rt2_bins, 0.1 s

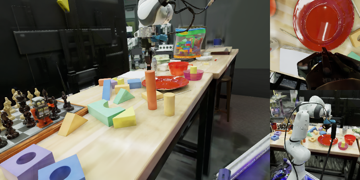R 626 87 103, 1 -1 -100, -72 69 -2, 1. Camera -72 596 275, 82 -48 -32, -52 -85 -8

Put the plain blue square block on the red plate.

0 130 133 128 128 128 130 137
